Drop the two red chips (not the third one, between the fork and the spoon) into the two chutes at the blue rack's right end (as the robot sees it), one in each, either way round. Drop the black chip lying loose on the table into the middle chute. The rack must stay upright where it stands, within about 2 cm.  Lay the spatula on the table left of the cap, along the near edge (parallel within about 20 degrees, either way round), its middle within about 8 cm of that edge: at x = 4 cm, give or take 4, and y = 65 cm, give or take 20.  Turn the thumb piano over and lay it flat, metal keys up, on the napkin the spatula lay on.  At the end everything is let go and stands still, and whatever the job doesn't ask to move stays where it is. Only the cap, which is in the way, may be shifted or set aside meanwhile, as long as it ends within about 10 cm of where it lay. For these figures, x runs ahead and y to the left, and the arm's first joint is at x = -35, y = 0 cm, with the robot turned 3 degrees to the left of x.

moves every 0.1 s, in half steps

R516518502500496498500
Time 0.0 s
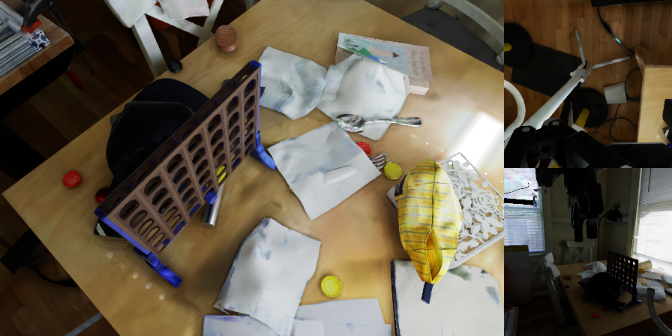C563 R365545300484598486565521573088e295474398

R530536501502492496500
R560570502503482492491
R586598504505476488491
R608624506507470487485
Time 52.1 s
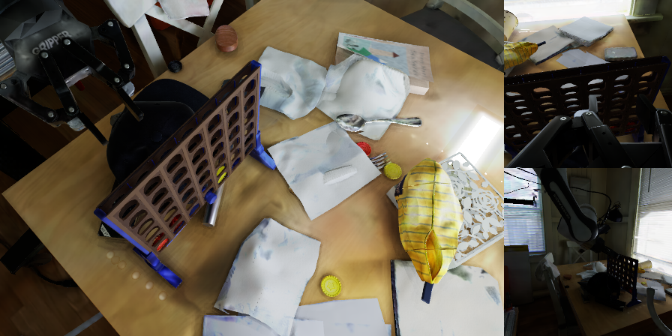C563 R463577303559553439427503432043e346467359

R489598650530516539500
R492602642532516541500
R494608640534514543500
R494612640538514546500
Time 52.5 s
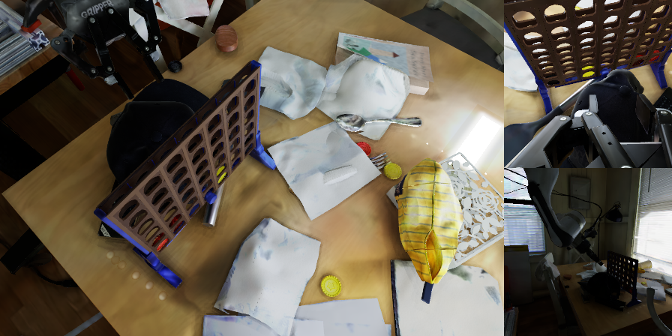C563 R462590328543573447422501438043e350467362

R492614640540512548500
R492612642544510548505
R492610642547508549505
R488610644551508549505
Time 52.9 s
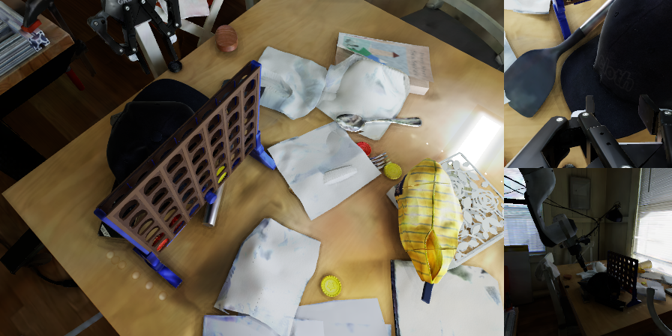C563 R461604352523592468418500442048e358471365

R482610643557506552500
R478612643563506550500
R476612642570504549500
R479612616560502542500
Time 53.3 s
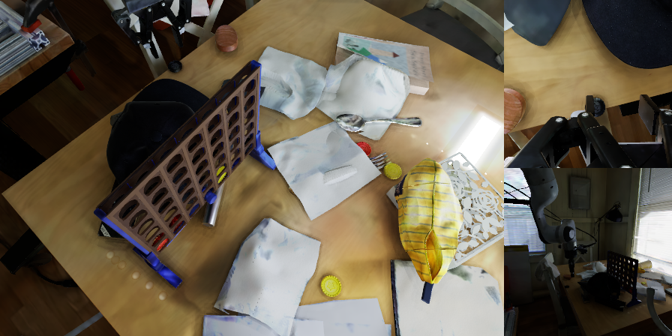C563 R458617374502600498416501445049e368476364

R483610595551500535500
R488596561534500525500
R490580539520498518500
R492554525513498513500
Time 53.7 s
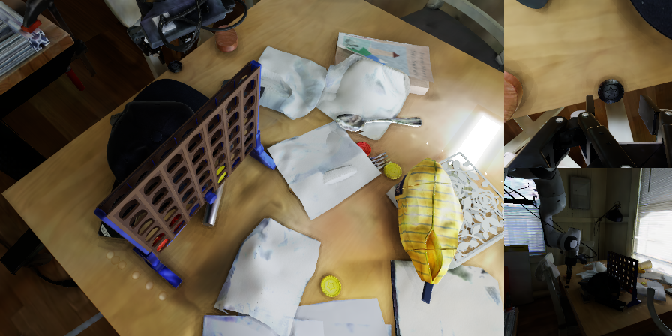C563 R457628381493599513416501446049e377483360

R492534521509498511500
R492522517507498509500
R490518515507498509500
R487518515507498509500
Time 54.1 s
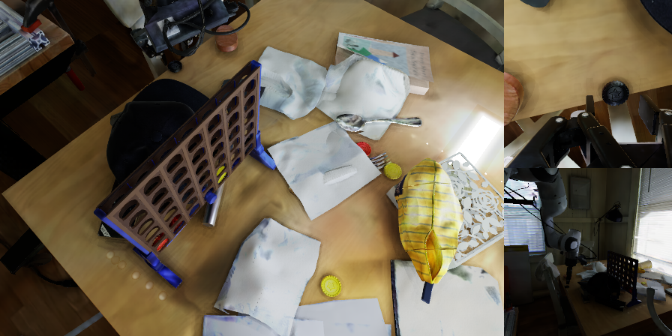C563 R458629382493599514416502446049e378484359

R485520515507498509500
R487518511505500509500
R491514507503500506500
R496506504
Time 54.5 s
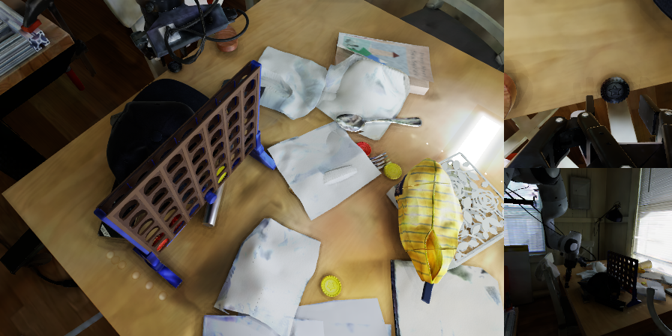C563 R456632384490598516416500446049e380486359

hold
hold
hold
hold
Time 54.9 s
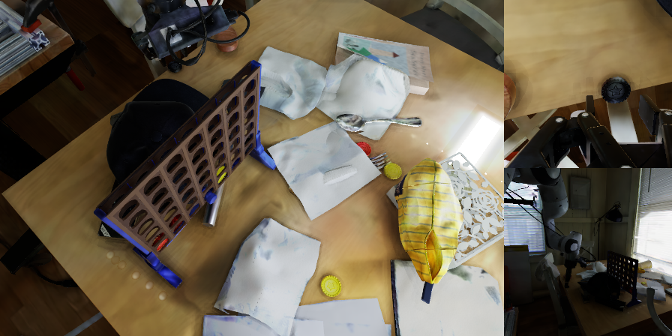C563 R456632384489598517416500445049e380486359

hold
R496510496
R495524491
R495532491
R497538492
R503534492
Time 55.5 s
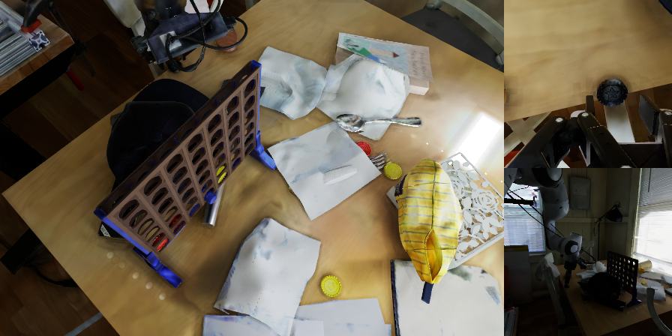C563 R454635384487598517416499446049e381487359

R509530491
R513526491
R513522489499500494500
R513518489497500494500
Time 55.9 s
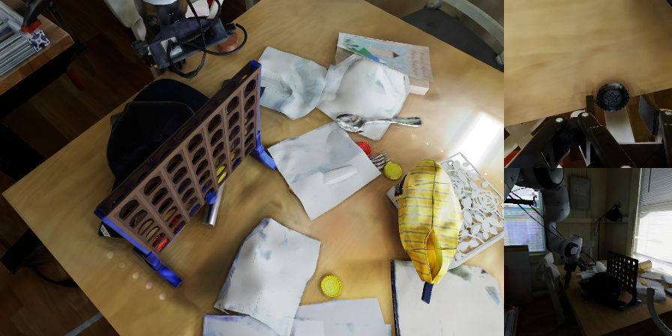C563 R454637384486597518416498446049e383489358

R513514489497500494500
R513512491497498494500
R511510491497498494500
R511510491497500494460
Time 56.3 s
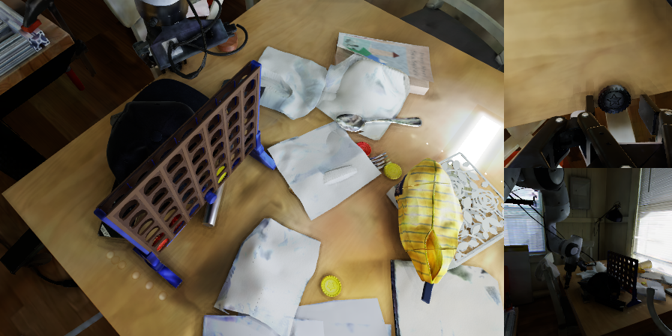C563 R455637384487598518416499446048e383489358

R509508491496500496460
R505508492496500498460
R501510494498498498463
R498510496498498500470
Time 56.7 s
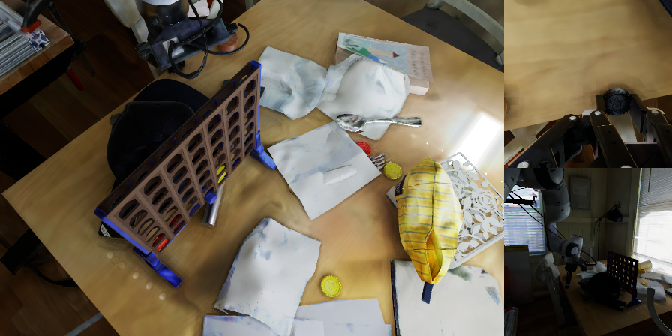C563 R456637383489598518416500446030e383489358

R498508496498498500470
R503494492498498500470
R505482490
R514472481
R523462472
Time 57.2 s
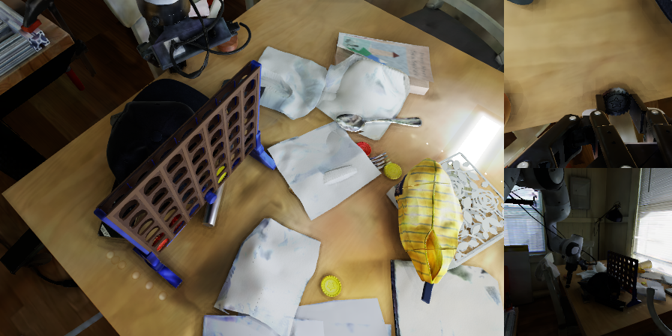C563 R458636382490598518416501446030e383489358

R526458464
R524458462
R511464471
R502472484
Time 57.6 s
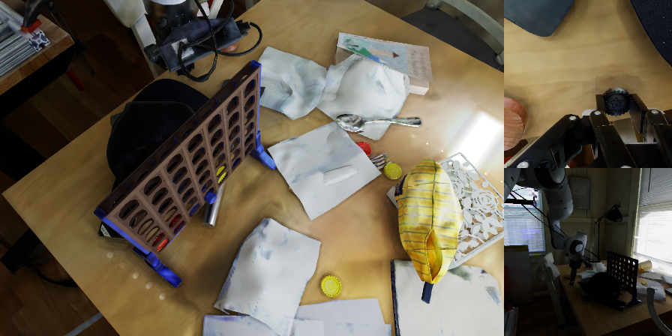C563 R463633378491598518416502446030e382489356

R493478493
R488482497497498506490
R488482497497498506490
R488482497
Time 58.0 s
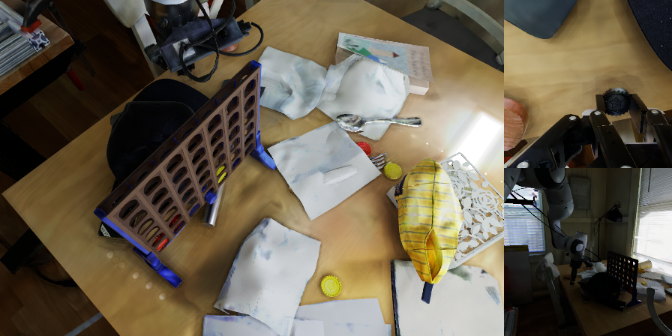C563 R462633377490598517416501446030e382489356

R490482497
R492484499
R494490499
R496496500
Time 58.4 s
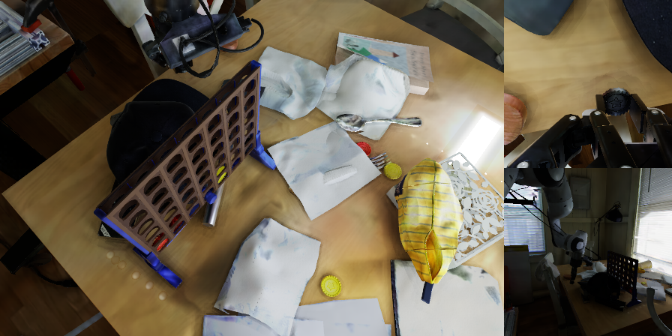C563 R462630377489598517417500445030e381488356

R496500502
R496502502
R496502502
R496502502
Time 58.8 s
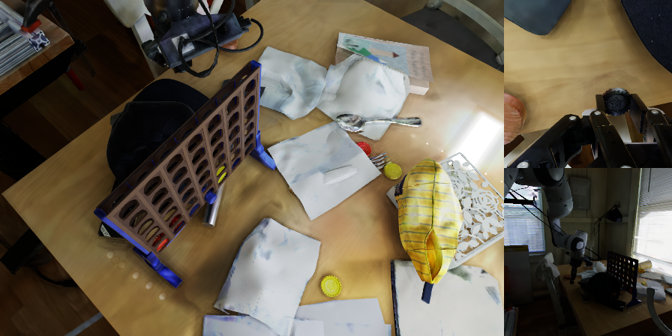C563 R461630377488598517416499445030e381488356

hold
hold
hold
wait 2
R511480491
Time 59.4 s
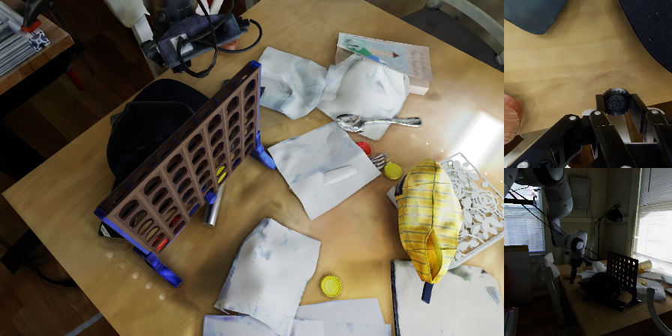C563 R461630377488598516416499445030e381487356

R518458482
R531424453483498490490
R537398427467496485490
R540382403446494475490
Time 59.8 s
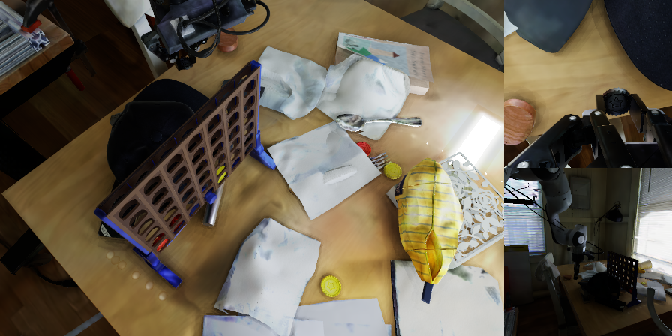C563 R466620369495600506417499444030e376483358

R535374393433492467490
R525378390427492461490
R521386389428490453490
R515396389433488449490
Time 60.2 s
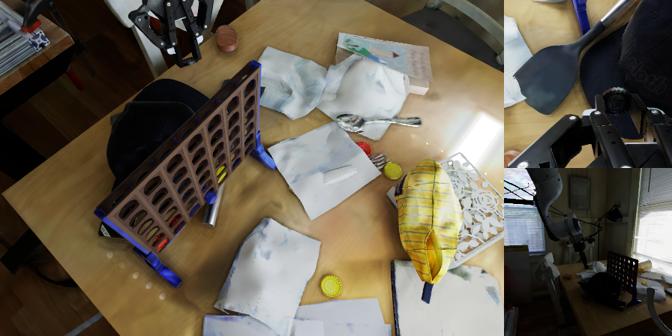C563 R473601351516593466419492442030e366475364

R511404389439486448490
R508410392447484449490
R503438428467488463490
R505438430469486463490
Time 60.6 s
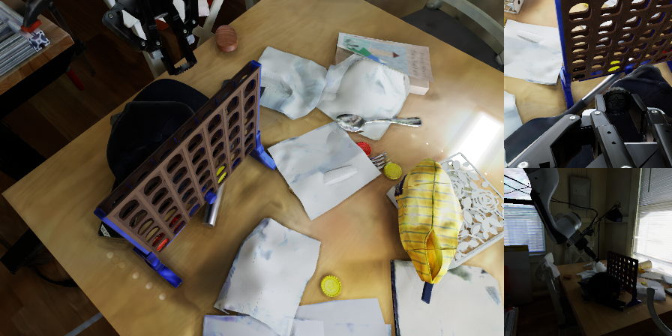C563 R474588334540572443422494438030e357470365

R508430420468482461490
R511418405462478454490
R511416391464474454490
R511414383466474455490
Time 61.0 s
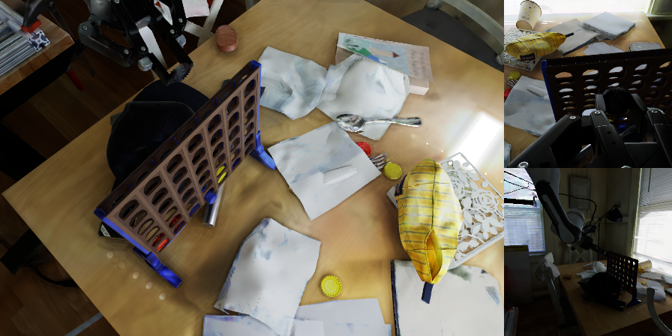C563 R477575319562547438430498429030e352468363

R513430387472476461490
R516446397475480467490
R519476428484486478490
R521502452489492487490
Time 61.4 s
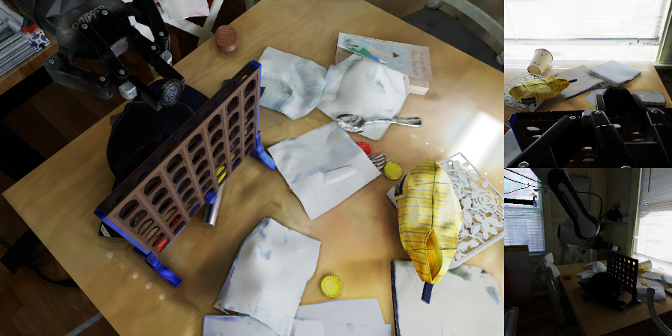C563 R478567305575528441438501421030e351468360

R523518472494498495490
R522526480
R522522484
R521516486
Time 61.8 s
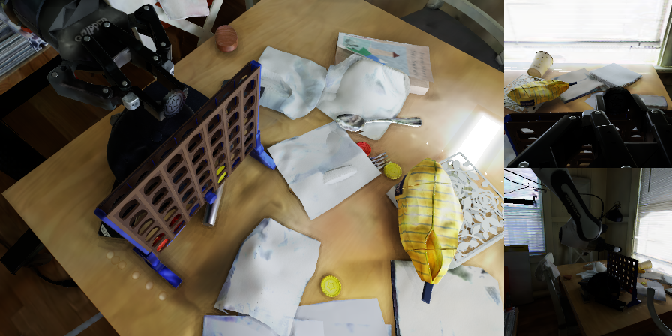C563 R479568303576527441439501421030e352469360

R519512486
R517510488
R517508488
R515508489
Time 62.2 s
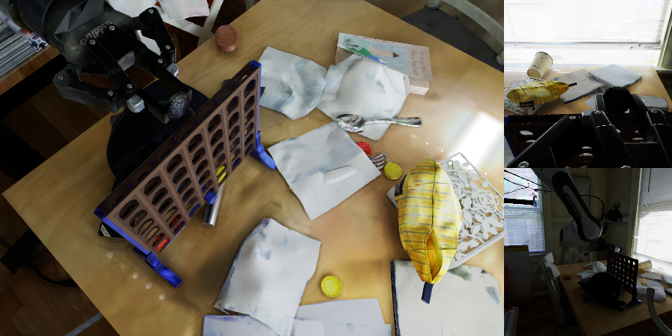C563 R480569302576526441439500421030e354469360

R511508491
R505506494
hold
hold
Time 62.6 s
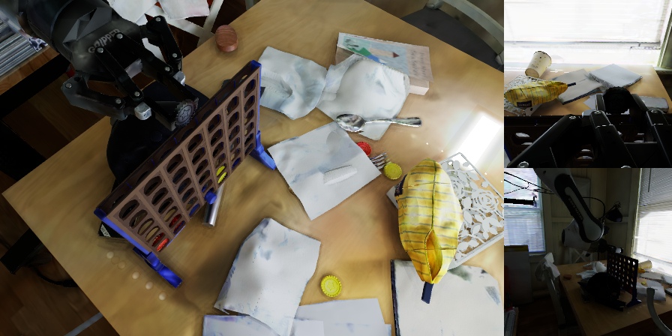C563 R481570301576526440438500421030e356470359

R498496502
R498496502
R498496502
R498496502
R498496502
R498496502
R498496502
R498496502
R496500502
R494506499
R494512499
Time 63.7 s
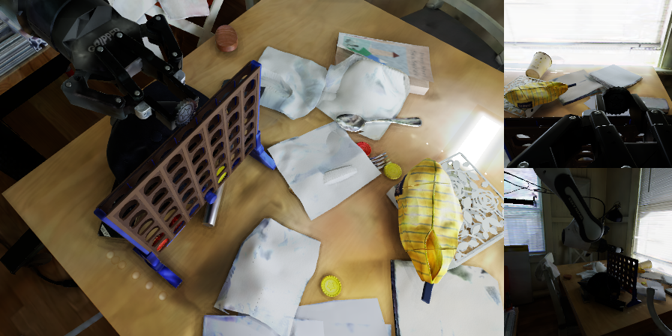C563 R481570301576526441439500421030e356470359

R494516499
R494518501
R494520501
R496520502
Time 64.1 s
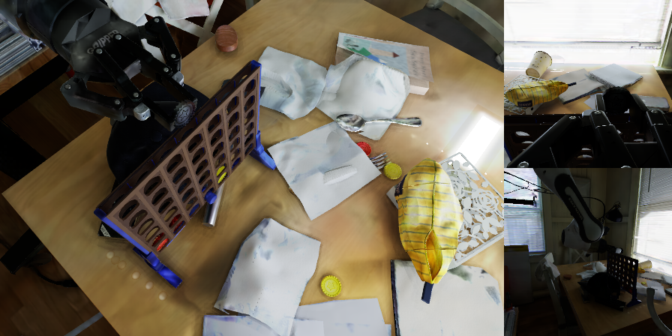C563 R481571301576526441439500421030e356470359

R498520500
R498518500
R498516498
R498514498
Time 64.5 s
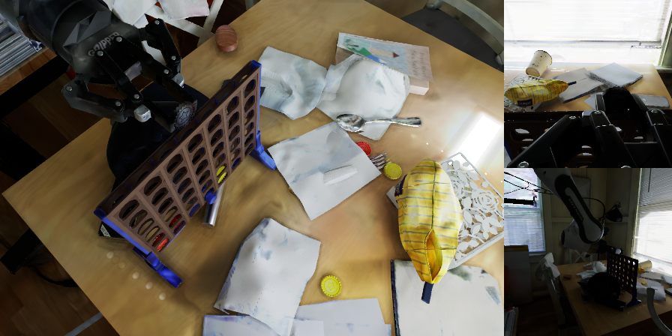C563 R481571301576526441439500421030e356470359

R498514498
R498514500
R498512500
R500508500
hold
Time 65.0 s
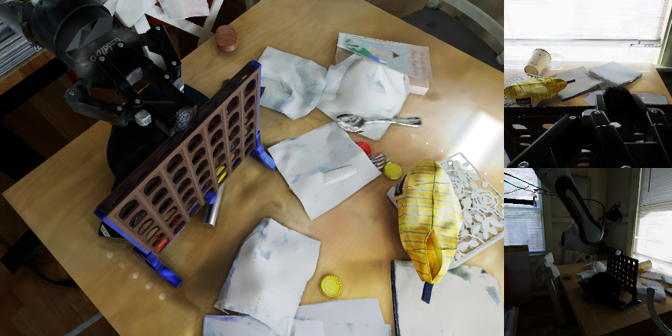C563 R480573301576526441438500421030e357471359

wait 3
R502498500
R504498500
R504498500
R504498498
R504498498
R504498500
hold
hold
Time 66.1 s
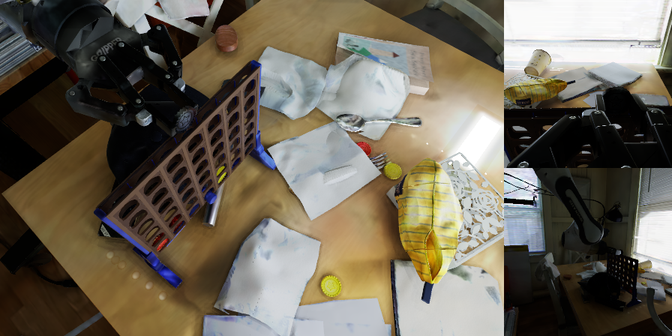C563 R481573301576526440438500421030e357471359

hold
hold
R500502500500500500514
R500502500500500500513
R500502500500500500513
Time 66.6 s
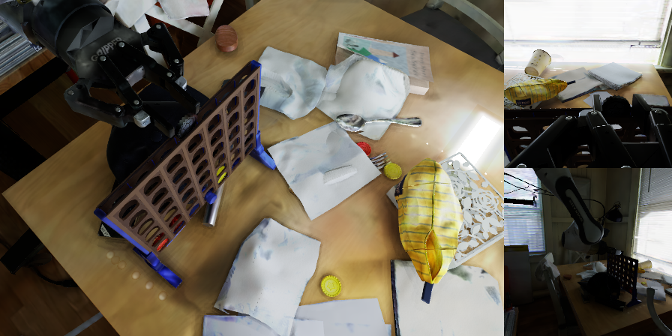C563 R481573301576526441438500421040e357471359

R500502500500500500507
hold
hold
hold
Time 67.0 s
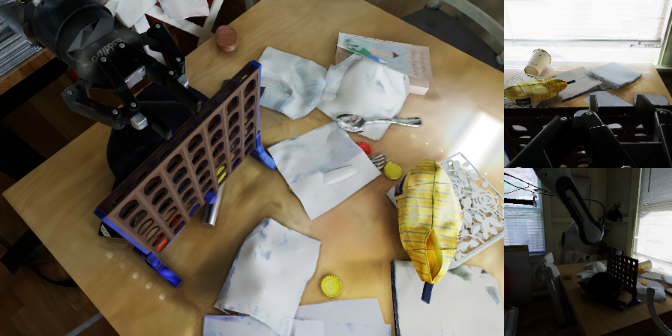C563 R481573301576526441438500421043e358471359

hold
hold
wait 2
R495480508
R488460515
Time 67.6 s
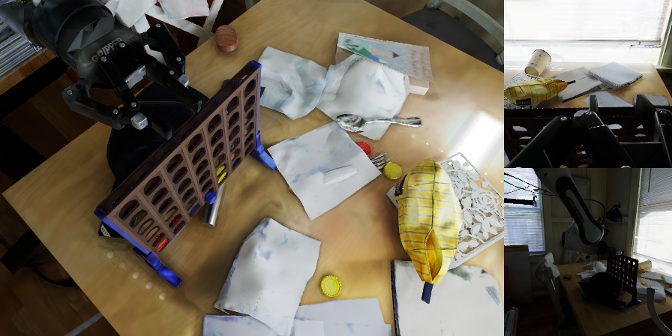C563 R481572301576526441438500421043e357471359

R484464541521518490500
R478476564540536482500
R473506592561556474500
R470530606573568469500
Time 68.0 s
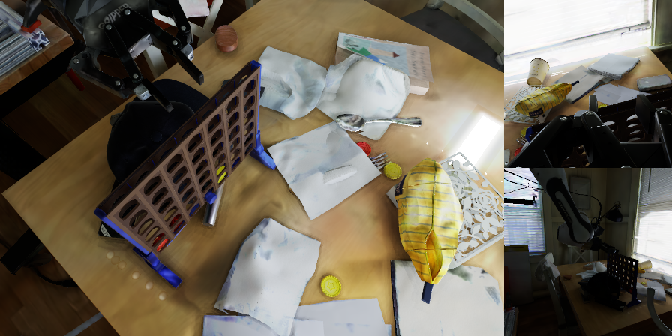C563 R481570310567532433426523437043e355470362

R470546604578578465500
R470556598578584463500
R479560590578590463500
R487566587576592465500
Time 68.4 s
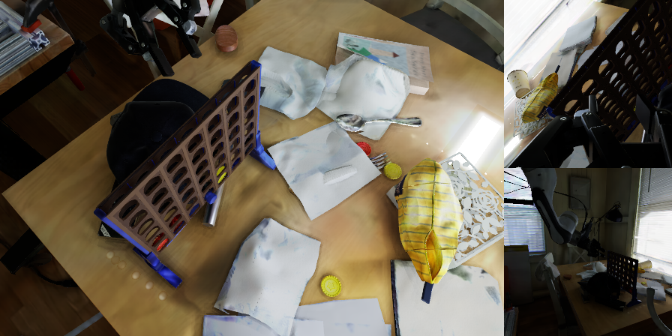C563 R477578326544551426417555489043e358470366

R493568590576596467500
R497568590573598471500
R501566595573600475500
R503564597572600479500
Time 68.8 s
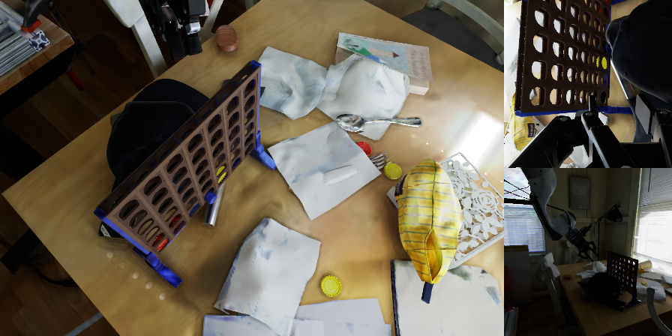C563 R475588341519574436438560551043e365474368

R504562599570602483500
R504560599570602487500
R506558599569604493509
R508556599571606497509
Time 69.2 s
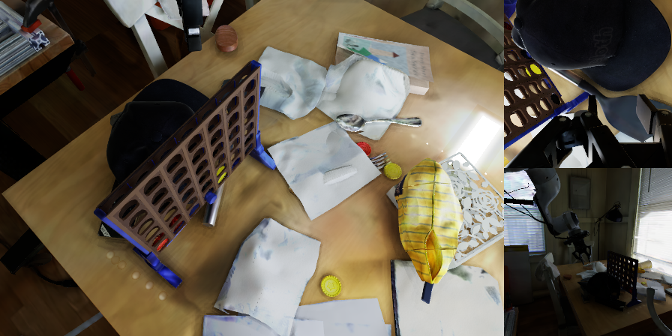C563 R475597356498593463482536591048e372479368

R512552602570606503514
R514548604569606509506
R518544606569606515511
R520542608568604521506
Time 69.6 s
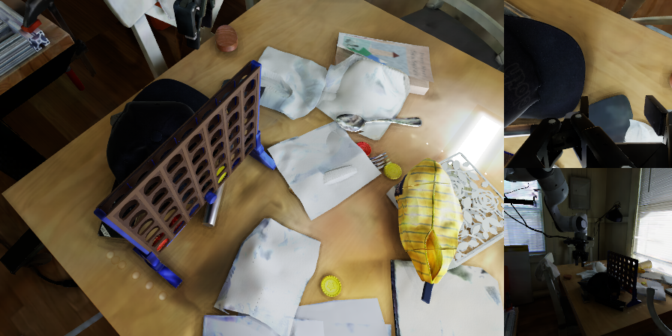C563 R476605371485599502536503593060e379485363

R524538609568602527507
R528534609569602531500
R532532610569600537500
R534528608570598541500
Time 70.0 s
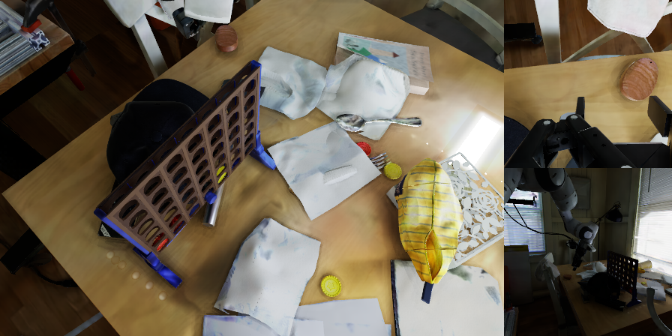C563 R478613386483588544579486559065e385492357

R536524604570594545500
R538520600570590547500
R535526576558574540500
R533534555547558533500
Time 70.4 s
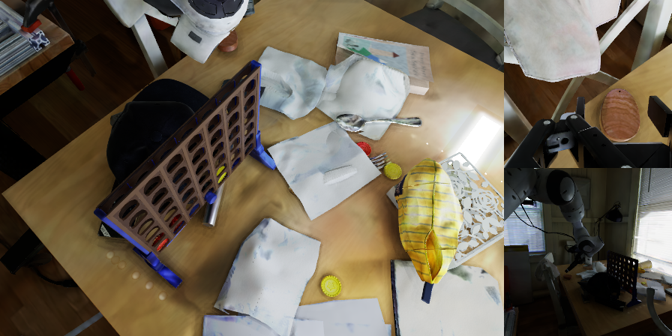C563 R480619400491567574599495516065e391501351

R527532529530538519500
R527528511517522510500
R526512503510514501500
R526498503506510499500
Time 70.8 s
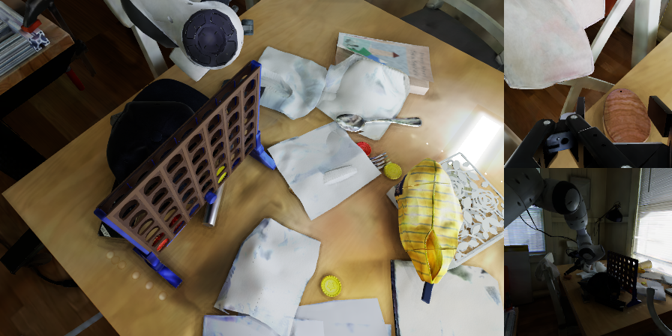C563 R481625402494560580600502506065e394507348

R524488504504508496500
R522486504504508496500
R520488502504508496500
R518490502504508496500
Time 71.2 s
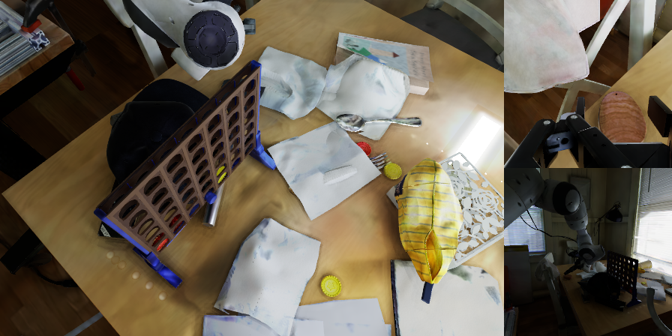C563 R482624402495559581600501505065e394508348

R514492499502506498500
R508496499
R504498500
hold
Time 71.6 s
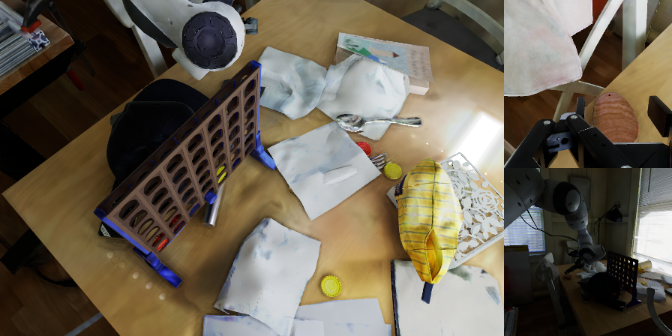C563 R484623402497558582600501502065e394508348

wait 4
R497518508500496498500
R496536516502492498500
R496552518502492498500
R498562516500492498500
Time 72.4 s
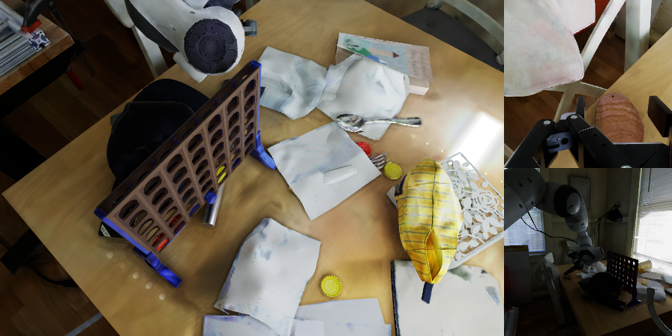C563 R483627404496557582600501503065e395510348

R501558510498492498500
R503548506498494498500
R506536505498494498500
R504528500496494498500
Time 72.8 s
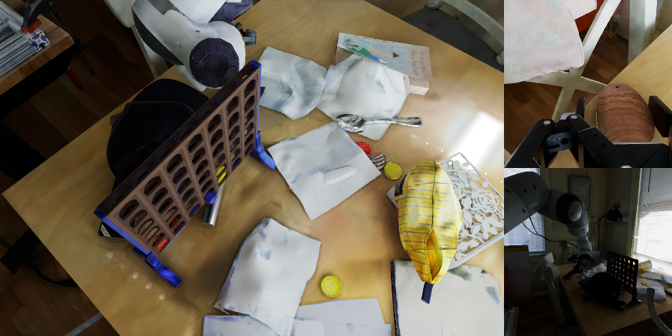C563 R483633405496556583600502504065e397515348

R504518500496494496500
R502514500496494496500
R500510500496494498500
R500510500496494498500
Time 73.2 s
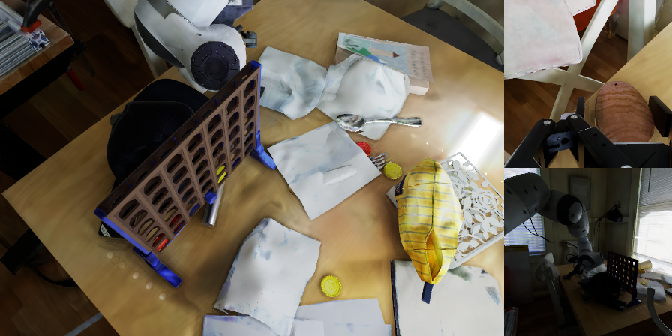C563 R483634405496556583600501504065e397516347

R500510500496494498460
R500510502496494498460
R498510500496494498460
R496510500496494500460
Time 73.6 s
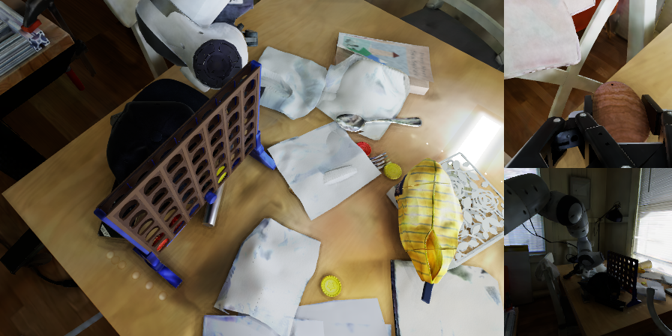C563 R484634405496556583600500505052e398516348

R496510498496496500460
R496510498498498500460
R494510495498498502460
R494510495
R494510495
R494510495
R494510495
R494510495
R494510495
R494508495
R494508495
R494508495
R494508495
R494508495
R494508495
R494508495
R494508495
R494508495
R494508495
R494508495
R494486495
R493462493498498500490
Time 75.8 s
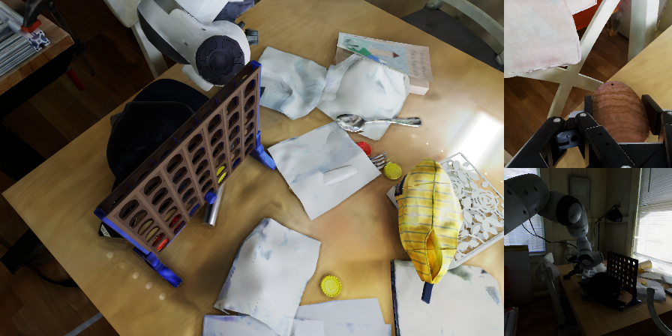C563 R484634405495557582600500507052e397515349

R478422480484480494490
R463382464471464487490
R447346451452442479490
R433326441438430474490
